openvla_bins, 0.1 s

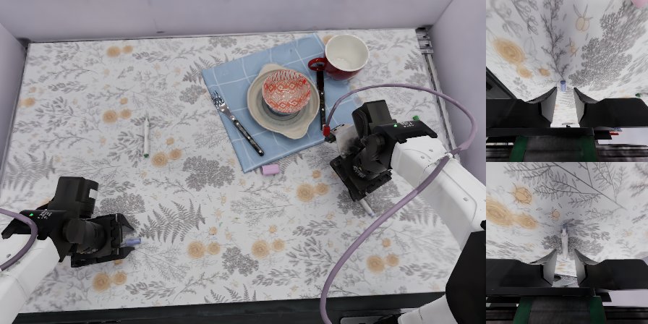R 272 67 736, 0 31 95, 84 -51 17, 36. L -259 173 702, -1 32 95, -17 -93 32, 37. Camera 746, 0 -32 -95

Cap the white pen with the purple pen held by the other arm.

128 128 130 128 128 128 99 128 129 130 128 128 128 100
